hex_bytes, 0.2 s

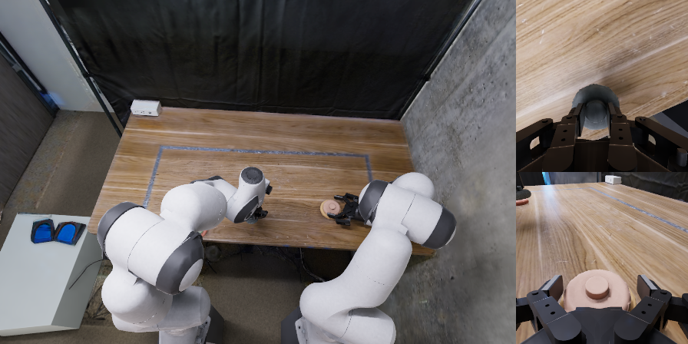R 354 1174 541, -82 40 42, 45 -1 89, 85. L 0 1111 471, 0 100 3, 88 2 -47, 25. Camera 1215, 2 86 52, 100 -2 0

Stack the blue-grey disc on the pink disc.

9496CE9187F98007FA00193289A7C280480B805FFF
